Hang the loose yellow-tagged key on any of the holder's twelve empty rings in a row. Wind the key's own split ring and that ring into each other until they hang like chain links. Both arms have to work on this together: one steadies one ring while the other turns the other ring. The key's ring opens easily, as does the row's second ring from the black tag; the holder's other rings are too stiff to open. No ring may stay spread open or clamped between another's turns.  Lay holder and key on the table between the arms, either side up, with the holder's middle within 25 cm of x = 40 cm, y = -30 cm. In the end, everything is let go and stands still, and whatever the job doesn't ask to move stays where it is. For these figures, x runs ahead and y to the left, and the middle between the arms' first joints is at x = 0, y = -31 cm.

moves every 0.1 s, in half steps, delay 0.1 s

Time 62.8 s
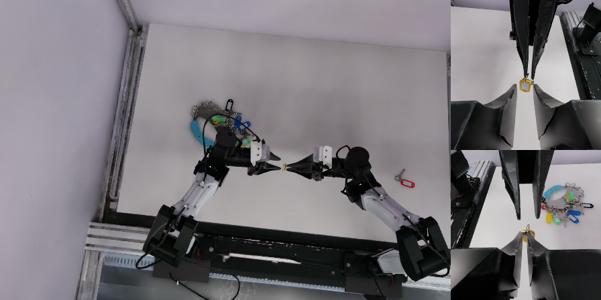C577 R545800311401510510510501599002 L539800310599514497497495400021

L504506496509490493500
L506500497509490493500
L508498499509490493500
L510500495507492493500
L510504495507492493500
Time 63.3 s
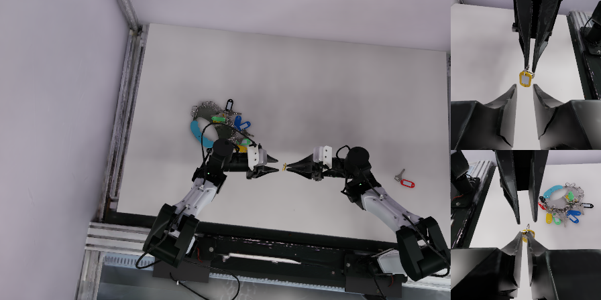C577 R545800311401510510510501599002 L538803311599513504504496400021

L510500495506494495500
L508498497506496495500
L508496497
L506498495
L508500495
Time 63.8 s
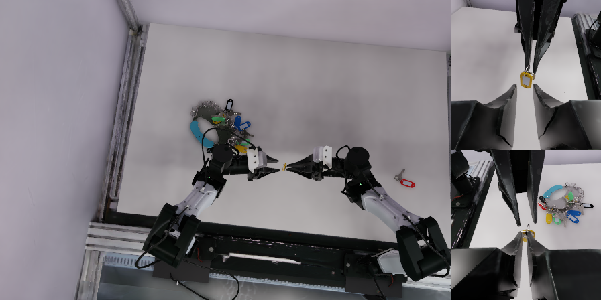C577 R545800311401510510510501599002 L539803311599510508508498400021

L507502493
L505502493
L504504496
hold
hold
